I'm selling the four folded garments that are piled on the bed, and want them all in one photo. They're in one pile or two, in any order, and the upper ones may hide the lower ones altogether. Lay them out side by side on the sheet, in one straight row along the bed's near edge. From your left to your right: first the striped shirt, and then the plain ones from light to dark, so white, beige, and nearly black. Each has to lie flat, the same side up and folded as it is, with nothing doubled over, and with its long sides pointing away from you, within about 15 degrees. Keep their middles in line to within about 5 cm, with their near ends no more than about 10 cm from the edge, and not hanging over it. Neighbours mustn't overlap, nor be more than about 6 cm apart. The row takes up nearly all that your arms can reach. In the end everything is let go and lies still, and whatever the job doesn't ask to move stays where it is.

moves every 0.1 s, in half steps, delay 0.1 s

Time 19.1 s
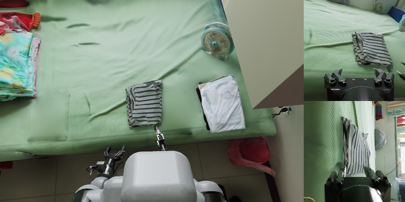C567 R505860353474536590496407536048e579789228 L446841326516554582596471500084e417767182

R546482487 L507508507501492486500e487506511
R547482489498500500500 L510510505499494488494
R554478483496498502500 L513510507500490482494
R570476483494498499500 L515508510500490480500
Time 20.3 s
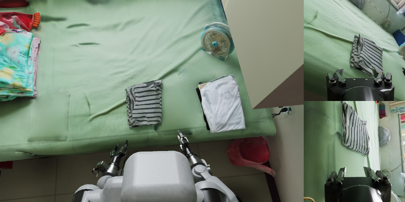C567 R539849343470543585495410544048e605766218 L452845332517548586577439518076e419772186

R545486489 L513508507499494486500
R547488491496498502500 L515510510499492486500
R558488488494498503500 L521510512500490482500e494514517
R575484490 L523514512500490480500e490516521
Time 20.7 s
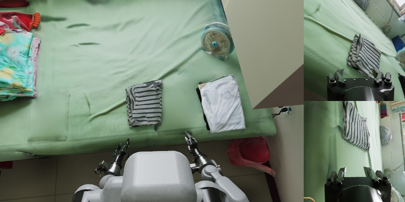C567 R550847341468546583496412547048e613756218 L455847334518545587568430523074e421774188

R549488491498498500500 L517512508501496488500
R551494491496498500500 L521512512499494486494
R565492493496498500500 L530514517500490480494e506520523
R577492490494498499500 L536514522500488478500e503524528
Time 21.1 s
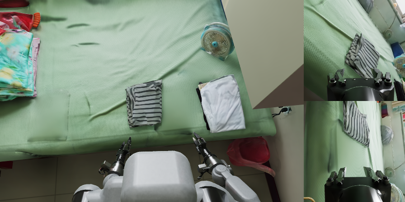C567 R561844339466547581495413549048e619746220 L459849336518543588557422527070e421777191

R555496492 L527514513499494488500
R555498496496500500500 L527512515501494486500
R565498493 L532516519500490482500e507520527
R581496496496500500500 L538520520500490480500e505524533
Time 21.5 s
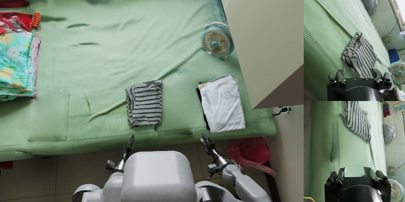C567 R573842337465550579495414552048e623737222 L464852340517541590545416530068e423781195

R557502494 L531512515501496486500
R559500498496498498500 L527514515499494486494
R567502497494498499500 L532514519500490482494e509520529
R584500503494498499500 L538516522500488480495e506522537
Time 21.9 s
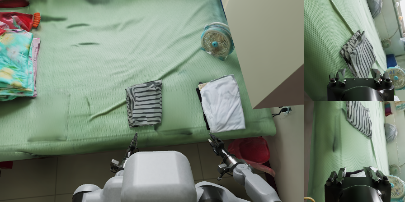C567 R585842336463552577495416554048e626731225 L470855343516539591533411532065e425785200

R559502498 L531514515499496486500
R562504500496500498500e504490504 L529512515499494486500
R567502497496500500500 L532514519500490482500
R582500502496500500500 L536516522500490480500e508520539
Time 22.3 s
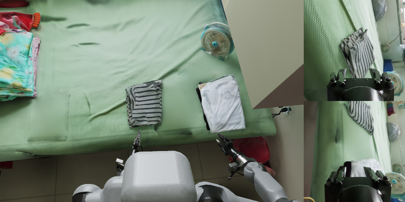C567 R597842336462555574494418557048e628727228 L476857347515537592520408534062e427788206

R560502500 L524514517501492486500e482516542
R554502504498500498500 L525510513501496490494
R544500501496500500500 L525510511499496490494
R544498503 L523508510501496490500e499510526
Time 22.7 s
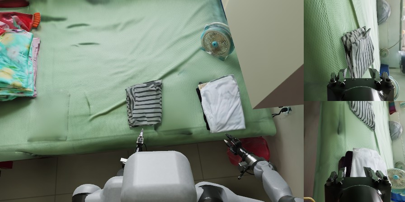C567 R608843336461557572494420559048e628726230 L480860350513535593508406535059e428791212

R536500502 L517506510501496490500e487510531
R530500501498500500500 L515506508
R524500502e503494514 L513504507500498496500
R522500502 L510504505501498494500
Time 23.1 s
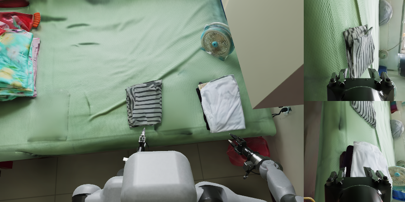C567 R614843336460558571494421561048e629725232 L484861352513534593502406535056e428793216

R518500502 L510504505e486504523
R518500502 L506504505500498496500e479506526
R518498502 L512500505500498496500
R516500500e503492514 L510502503
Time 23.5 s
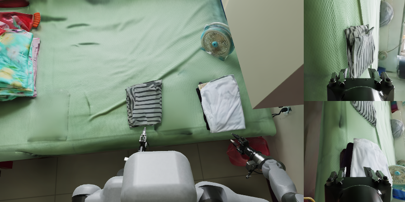C567 R617843336460558571493421561048e629725234 L485862353512534593498406535056e427794219

R508500501e503492514 L506500503
R506500503 Le491500509
R504498502 Le489500507
hold
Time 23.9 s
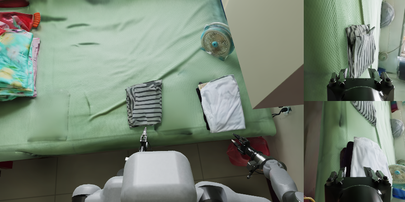C567 R618843336460558571494421561048e629724235 L486862353512534593496406535056e427794220

hold
hold
hold
hold
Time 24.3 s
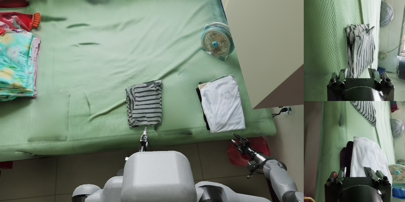C567 R618843336461558571494421561048e629724235 L486862353512534593497406535056e426794221

hold
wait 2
L500512518
L500524536
L501526546
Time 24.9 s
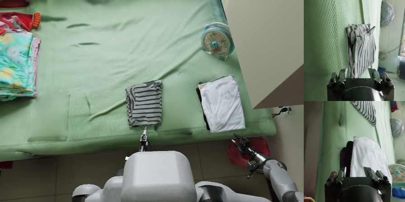C567 R618842336461558571494421561048e629724235 L486864355512534593497406535056e427795223

L499526546e505512553
R498520516512500501500e484564482 L500518540e495508550
R497540532526500503500e465626470 L500506536
R496552540532502505506 L498502534
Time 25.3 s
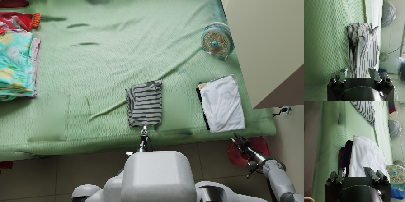C567 R618845338460553575493417556048e627731234 L486868364512534593496406535056e428797232

R501548546534502504506 L498502534
R506530543520502502500 L498500536
R507518533e491528533 L498498538e490502541
R504502535e505502533 L496496540e487500545
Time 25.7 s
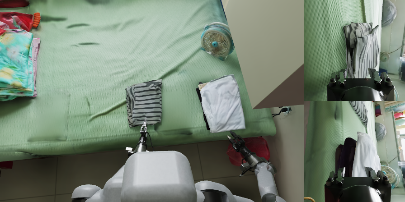C567 R617853345459538583496409540053e618755233 L485869370512535593496406535056e428798237

R497506530 L498494540
R497506530 L500500522502502500493
R495504530 L503506506502502500493
R494504517500500500482 L502508498500500500488
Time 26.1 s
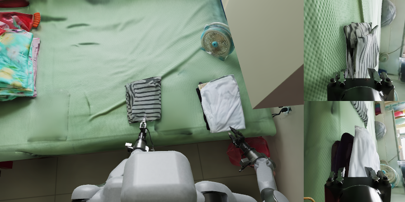C567 R617854352459538583496409540053e618756238 L484869376512534593497406534053e427798244

R495502506500500500482e507492515 L504506498500500498492e493498513
R496500502500500500472e509486515 L504506496500500498488e488498515
R496498504500498500481 L504506496500502502492
R495496506500498500477 L502508496500500502488
